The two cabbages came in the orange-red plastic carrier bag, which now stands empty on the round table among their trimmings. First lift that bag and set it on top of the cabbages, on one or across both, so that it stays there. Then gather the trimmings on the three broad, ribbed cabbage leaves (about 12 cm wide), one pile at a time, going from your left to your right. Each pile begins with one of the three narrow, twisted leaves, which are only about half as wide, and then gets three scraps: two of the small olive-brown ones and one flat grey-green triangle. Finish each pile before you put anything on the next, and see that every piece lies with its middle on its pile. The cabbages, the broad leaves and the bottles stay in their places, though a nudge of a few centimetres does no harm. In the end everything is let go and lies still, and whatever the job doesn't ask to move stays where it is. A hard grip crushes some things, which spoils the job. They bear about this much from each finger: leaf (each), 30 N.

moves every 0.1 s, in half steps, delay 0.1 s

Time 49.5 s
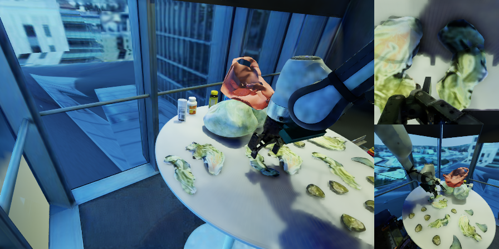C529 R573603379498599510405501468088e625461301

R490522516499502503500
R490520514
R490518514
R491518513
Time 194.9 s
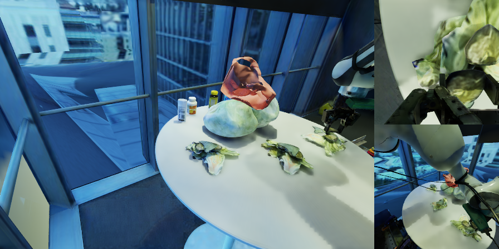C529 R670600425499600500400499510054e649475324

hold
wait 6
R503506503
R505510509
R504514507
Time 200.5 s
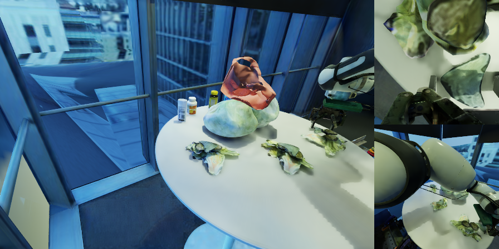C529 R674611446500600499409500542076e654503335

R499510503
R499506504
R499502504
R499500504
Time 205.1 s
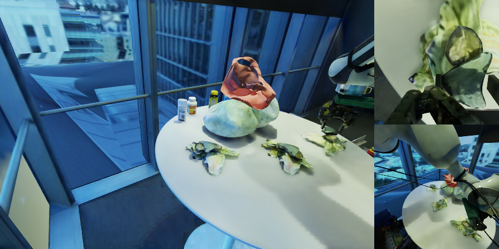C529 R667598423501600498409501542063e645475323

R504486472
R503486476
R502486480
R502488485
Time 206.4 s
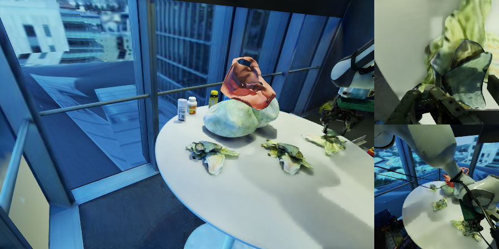C529 R667598420501600499409501542063e645472321

hold
hold
R501506502
R499506503
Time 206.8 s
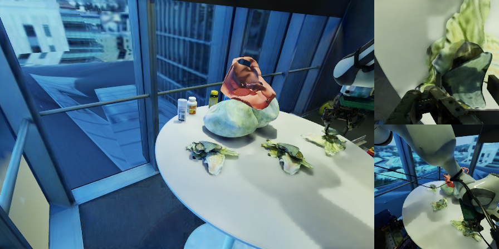C529 R667597419500600499409501542063e645470320

R499504504
R500504506
R502504506
R502504506
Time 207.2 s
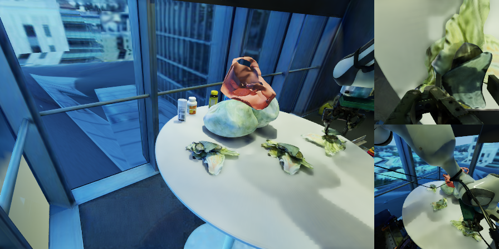C529 R667598419500600500409500542063e645470320

R502504506
R501504504
R501504504
R502504506
R500502506
R500500506
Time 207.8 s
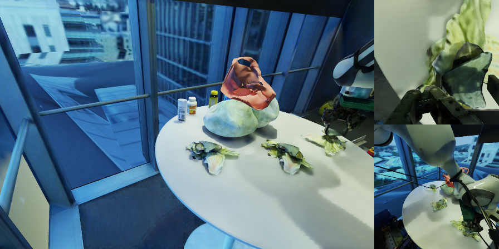C529 R667598419500600499409501542063e645471320

R499498504
hold
hold
hold
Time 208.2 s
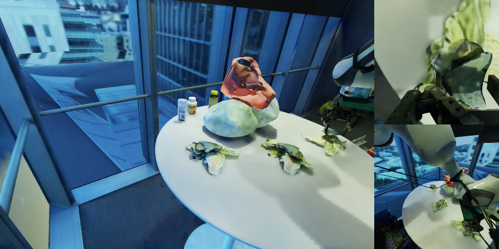C529 R667598420501600500409501542063e645471320

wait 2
R502504506
R504508511
R504510511
R502512508
R503510503
R503506501
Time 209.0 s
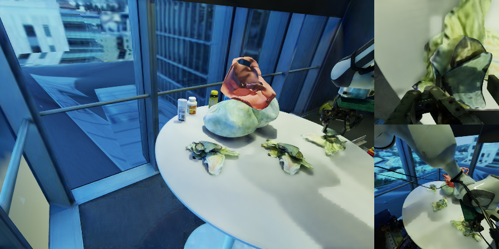C529 R667600421501600500409501542063e644472321

R503502501499502503513
R503498501499502503513
R502496499499502503510
R501496497
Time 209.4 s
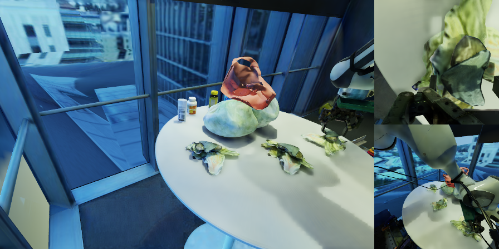C529 R668600421501600500409501542076e644473322

R497488497
R495480497
R494456495501500502513
R494436494501500502513
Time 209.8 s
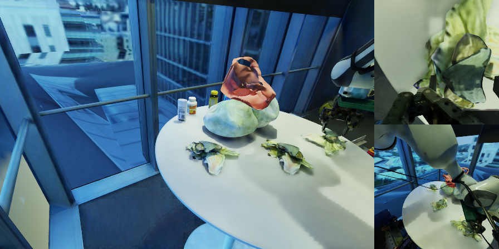C529 R668599422501600500409501542078e645472321

R495414485500500500510
R497400478
R500394466
R498396454
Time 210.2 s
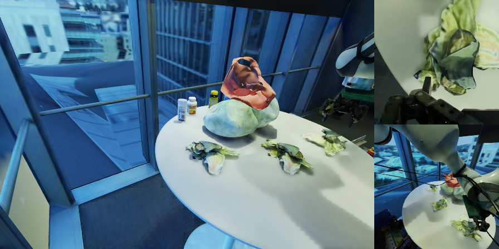C529 R667587423499600501409498542088e646468318

R497406442
R496414432
R495430430497504497500
R496442432497504497500
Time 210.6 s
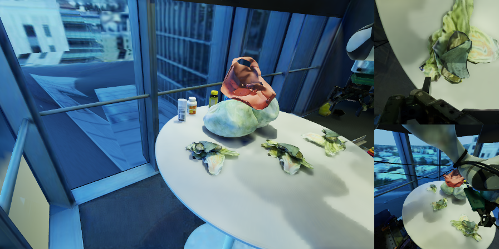C529 R667574420498600501409498541088e647461312

R497464442497504497500
R498482453496504495500
R498494461496504495500
R498498467498502494500
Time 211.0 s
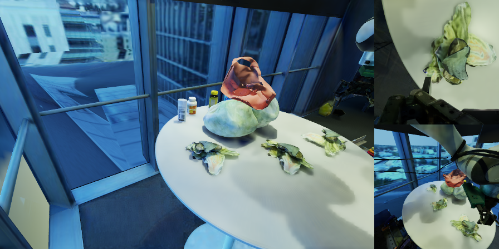C529 R667570416497600501409497541088e647457307

R497498471498502494500
R498496473498502494500
R497494478
R498494486
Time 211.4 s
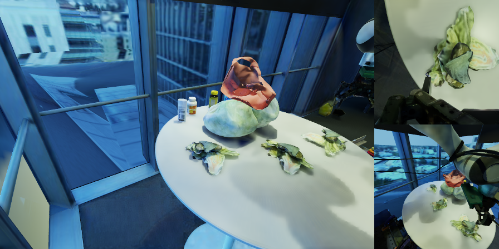C529 R667570413499600499409500542088e647456306

R500496494
hold
R503502503
R504504505
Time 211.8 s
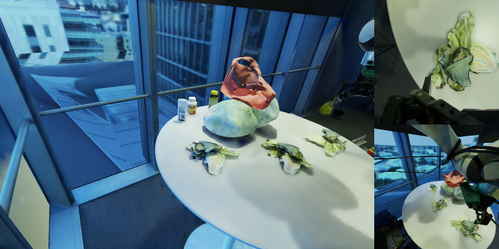C529 R667569412500600499409500542088e647454305

R502504506
R502504506
R499502504
R499502504
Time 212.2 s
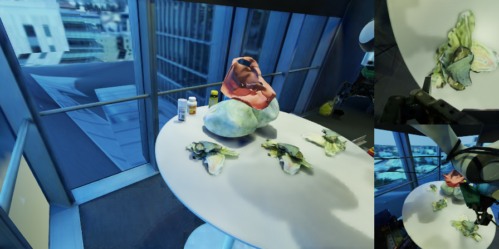C529 R667569412500600500409500542088e647455305

R499502504
R499502504
R499502504
R499502504
R499502504
R499502504
R499502504
R499502504
R499502504
R499500504
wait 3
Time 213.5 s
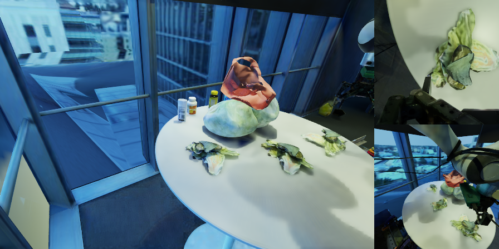C529 R667569412500600500409500542088e647455305

done
